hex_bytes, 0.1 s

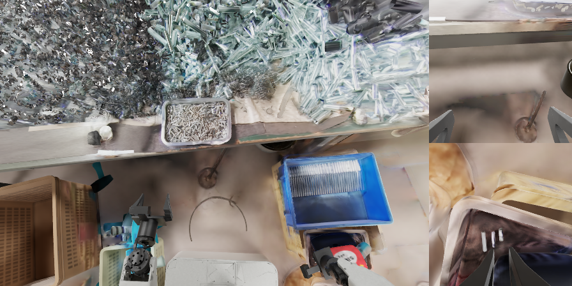R 410 1068 -194, 1 100 0, -32 1 95, 15. L -234 823 46, 3 40 92, 100 -3 -2, 89. Camera 1378, -3 96 29, 100 3 0

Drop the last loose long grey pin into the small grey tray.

7F87FE7E7800800800D3980080080080080080001F
